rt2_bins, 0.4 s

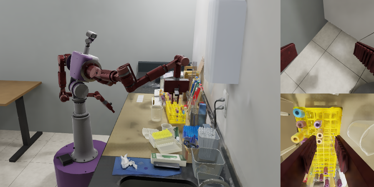R 380 -794 135, -1 2 -100, -84 55 2, 28. L 514 405 -398, 58 1 -81, -2 -100 -2, 92. Base. Head -42 33. Camera -690 -1942 762, 53 78 -34, 83 -56 0

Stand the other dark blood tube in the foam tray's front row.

0 168 150 112 119 116 124 177 128 128 128 128 128 128 0 128 128 128 128 128
